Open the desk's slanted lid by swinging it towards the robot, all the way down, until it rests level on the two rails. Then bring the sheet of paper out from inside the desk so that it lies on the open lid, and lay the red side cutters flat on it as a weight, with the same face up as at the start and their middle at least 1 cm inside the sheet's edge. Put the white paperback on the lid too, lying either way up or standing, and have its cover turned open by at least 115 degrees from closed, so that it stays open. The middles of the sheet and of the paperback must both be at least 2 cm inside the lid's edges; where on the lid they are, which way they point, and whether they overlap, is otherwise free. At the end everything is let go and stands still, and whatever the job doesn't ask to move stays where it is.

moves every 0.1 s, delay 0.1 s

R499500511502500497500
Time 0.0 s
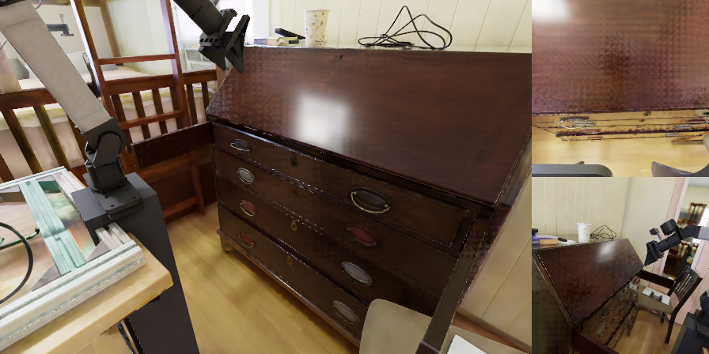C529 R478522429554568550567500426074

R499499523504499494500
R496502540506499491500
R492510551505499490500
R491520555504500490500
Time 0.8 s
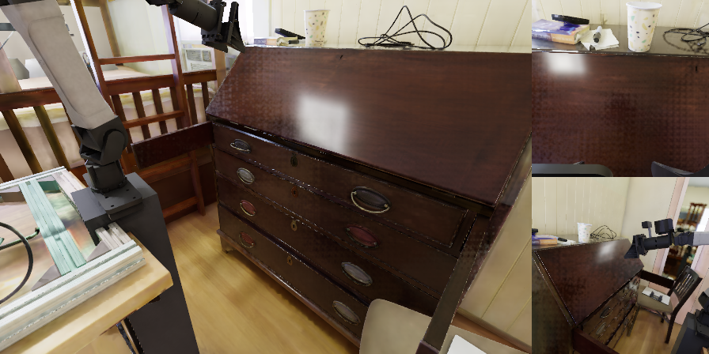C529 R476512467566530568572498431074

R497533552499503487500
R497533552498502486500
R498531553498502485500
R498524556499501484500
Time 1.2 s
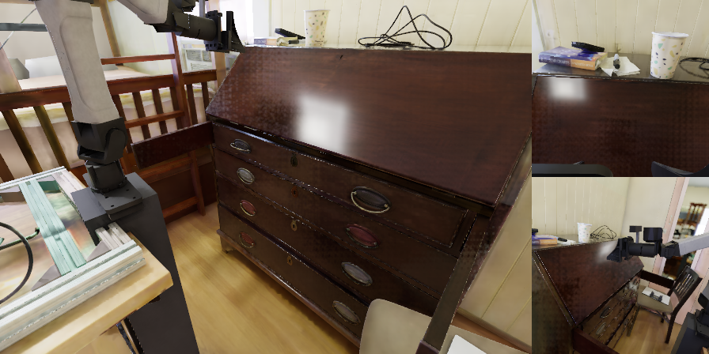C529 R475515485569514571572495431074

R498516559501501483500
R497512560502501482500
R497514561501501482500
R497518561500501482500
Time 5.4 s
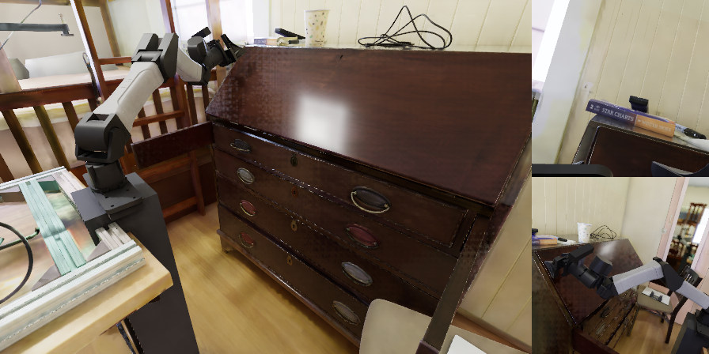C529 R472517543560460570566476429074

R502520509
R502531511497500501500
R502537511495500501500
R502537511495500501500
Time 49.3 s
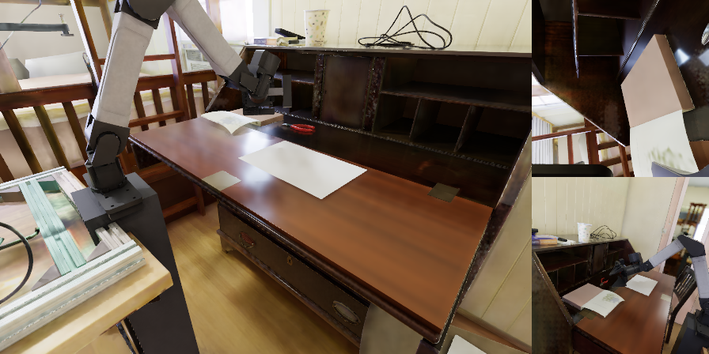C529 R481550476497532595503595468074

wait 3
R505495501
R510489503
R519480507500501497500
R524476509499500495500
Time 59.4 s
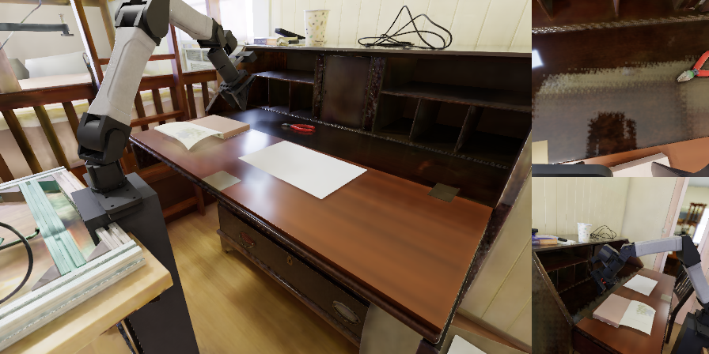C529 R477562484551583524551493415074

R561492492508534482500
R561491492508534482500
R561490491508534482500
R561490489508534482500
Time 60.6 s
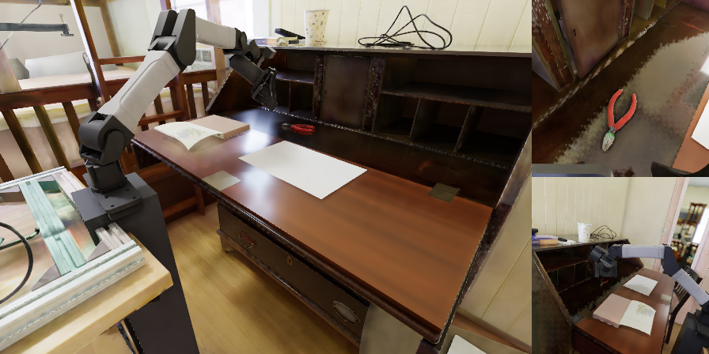C529 R507558477579558482482495402074

R519499496503506495500
R518500497503505496500
R518501497503505496500
R516501497503504497500
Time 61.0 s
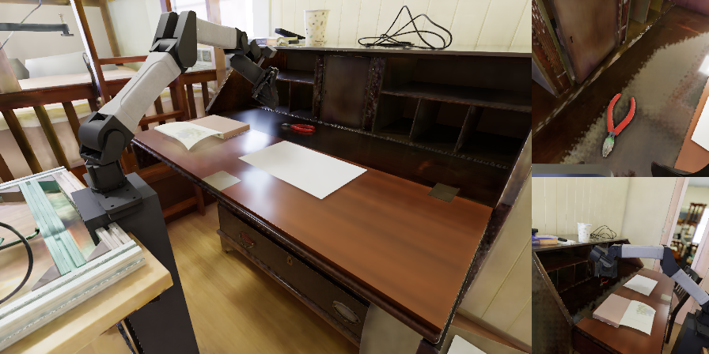C529 R509558476580557481479496402074

R510500498502502498500
R504499500
hold
R498500501
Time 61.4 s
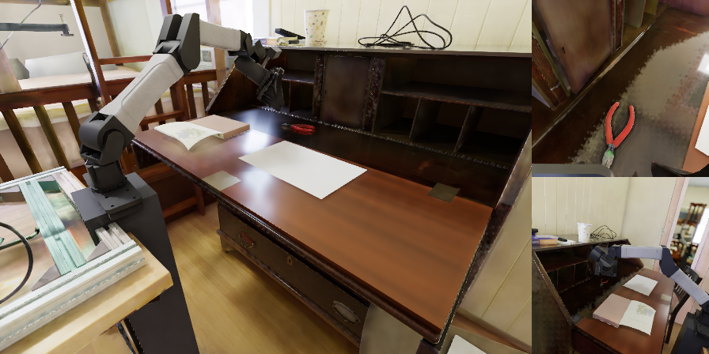C529 R512558475581556480477498403074

R498500501
R497500501
R497500500
R498500500
R498500499
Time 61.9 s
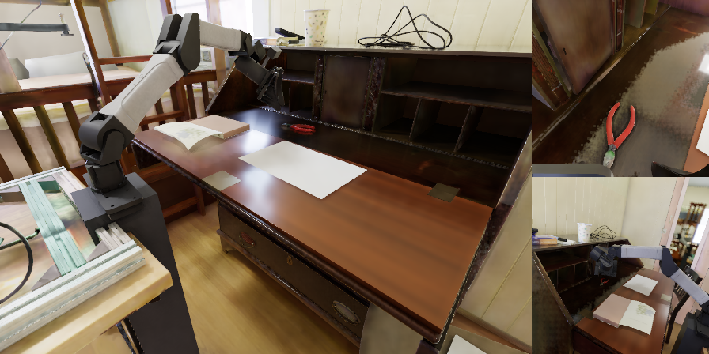C529 R512558476581555480477499403074

R498500499
hold
R499498500
R500497500
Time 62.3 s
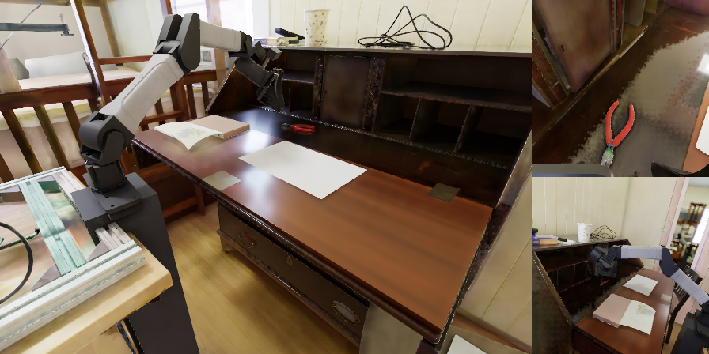C529 R512559475581556480477498403074

R500497500
R500497500
R500496501
R500496501
R500496501
R500496501
R506498500501501499500
R511501498
R521506496500502498500
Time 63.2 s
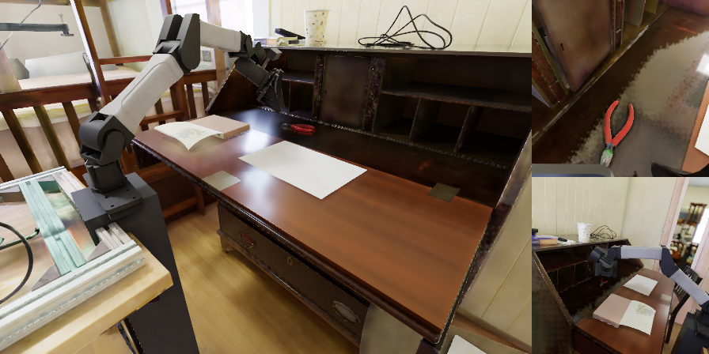C529 R512559475581556480477498403074

R532512492500503498500
R539518488499505498500
R541528486497505498500
R539536486495504499500
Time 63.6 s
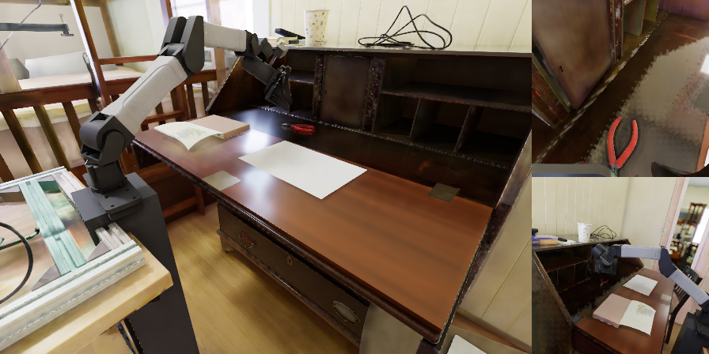C529 R522558473582553479474503404074

R536537487495504499500
R526531490495503500500
R517526492496502500500
R508523494497501500500
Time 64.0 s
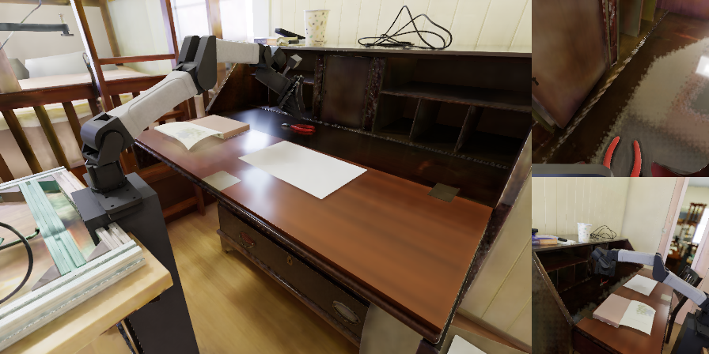C529 R531565471582552476471500404074

R504523496
R500528492495501502500
R500521492496502501500
R503513496
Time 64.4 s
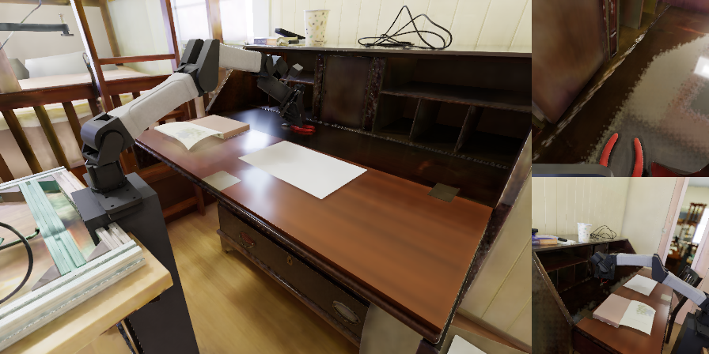C529 R531571471582552476472500404074

R502516495
R501517494
R501518494497501501500
R500517493497501501500
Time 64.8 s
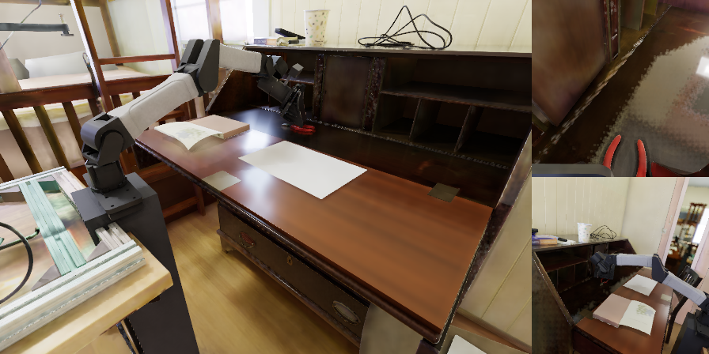C529 R532572471582551476471500404074

R501513494
R500509493497502501500
R502504495
R503503497
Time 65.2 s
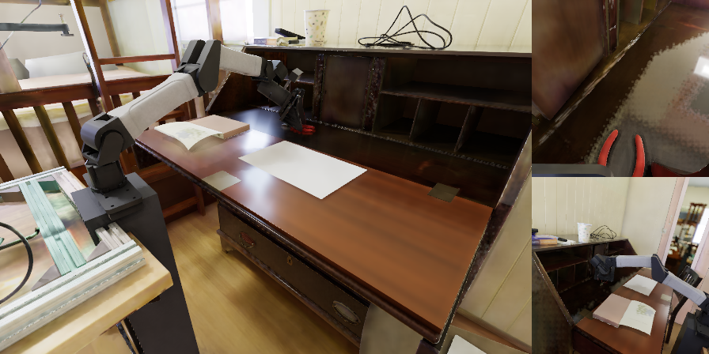C529 R531574470581552474471498404074

R504505499
R502509497
R500512496
R500511497
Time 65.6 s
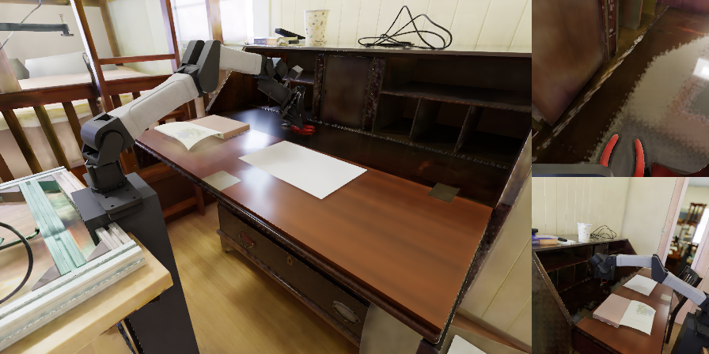C529 R532573470582551474471499404074

R500507498
R500502500
R500502500
hold
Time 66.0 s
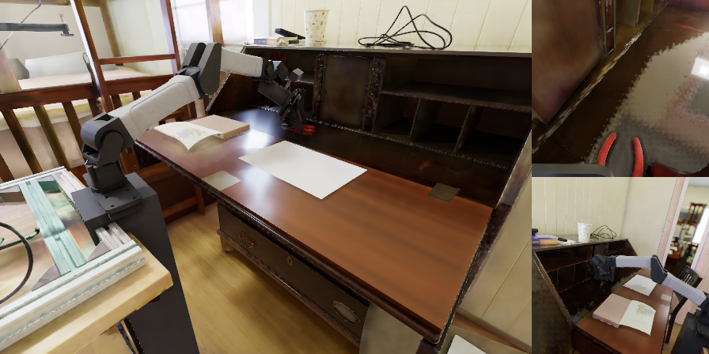C529 R532575470582551473470498405074

hold
R499502500
hold
R499502499
R499502500
R499502499
hold
R499502499
R499502499
R499502499
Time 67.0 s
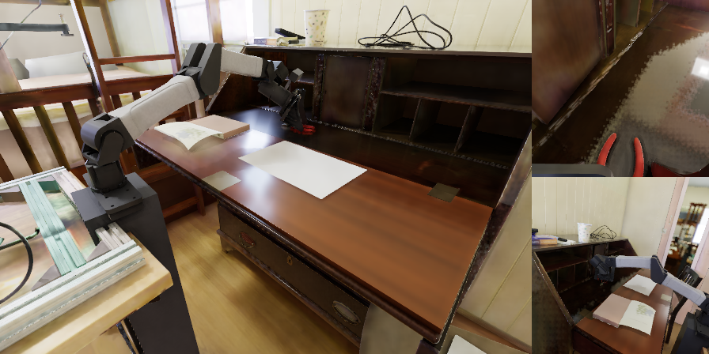C529 R532575470582551473470499405074

R499502499
R499502499
R499502499500499501492
R499502499500499501492
R498502498499499502483
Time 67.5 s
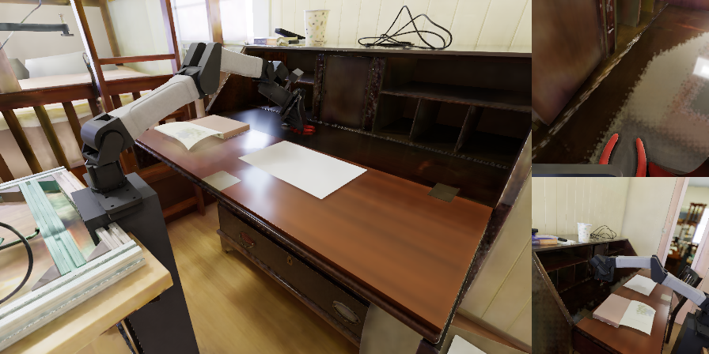C529 R532575470582550474470500405065

R498501498498499502483
R498501498498499502483
R498501498499499502483
R499500499499499501492
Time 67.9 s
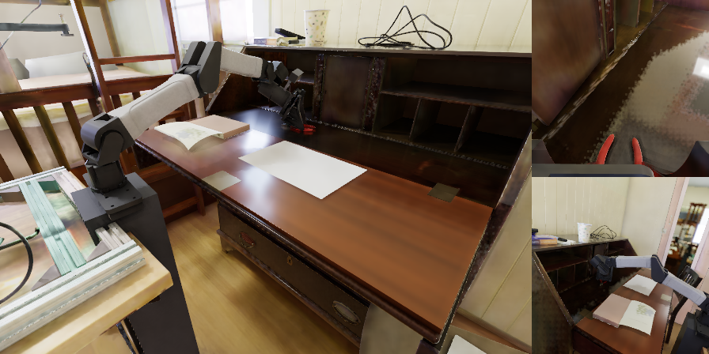C529 R532575470582550474469500405048

R498501498498499502483
R498501498498499502492
R499501499499499502492
R499500499499499501492
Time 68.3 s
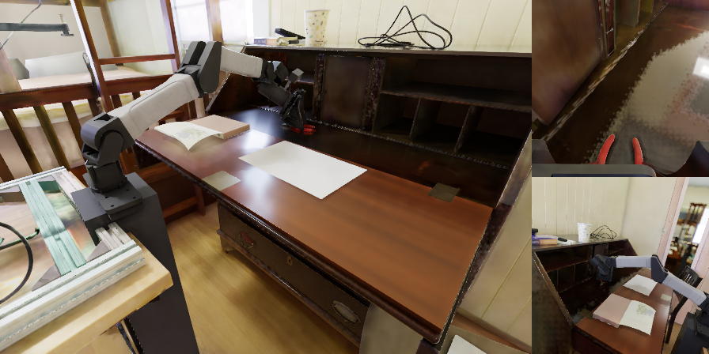C529 R532575470582550474469500405048

hold
R498501499
R498501498
R499501499
hold
R498495498
R497489498
R495478494
R495466492
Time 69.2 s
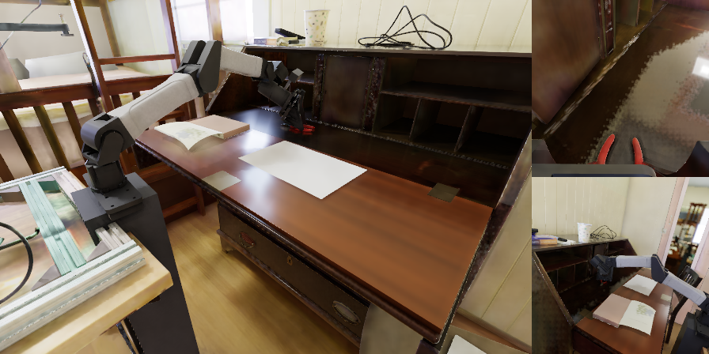C529 R531575469581552473470498405048

R499453486501498499490
R504441482503498497490
R508434474505498494490
R511429469507498491490
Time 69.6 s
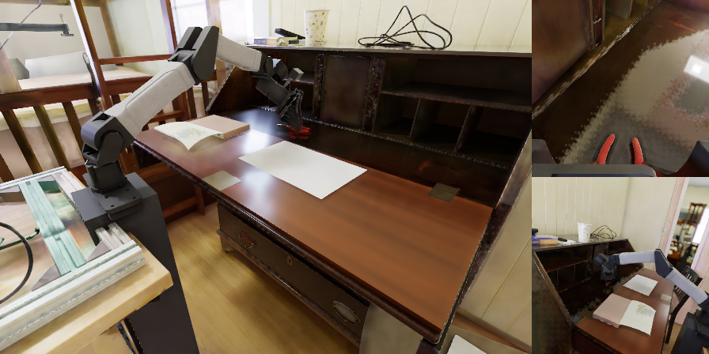C529 R528572460578556472473490404048

R507437459507496491490
R503450451506495492490
R500463445503494494490
R499471443502494496490
